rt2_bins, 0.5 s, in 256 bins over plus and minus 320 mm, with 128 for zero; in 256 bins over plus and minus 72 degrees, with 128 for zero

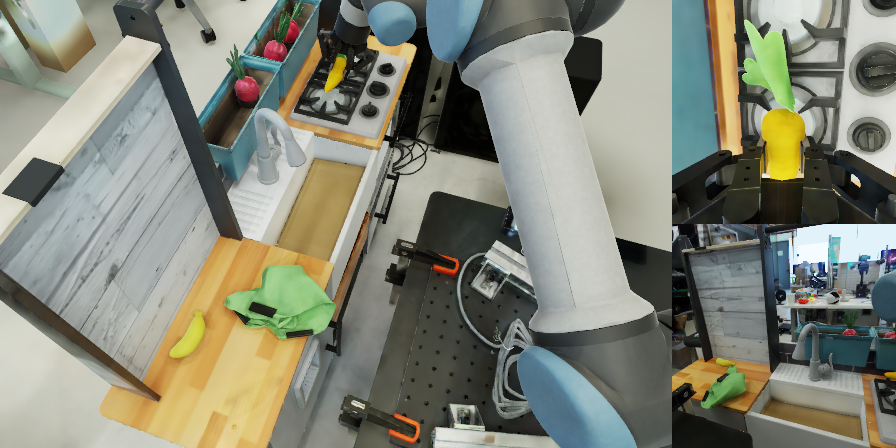R 650 -554 478, 26 2 -97, -96 -7 -26, 24. Camera 314 304 1227, 20 -51 -83, -93 -37 0

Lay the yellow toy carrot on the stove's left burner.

0 129 129 123 128 128 128 254
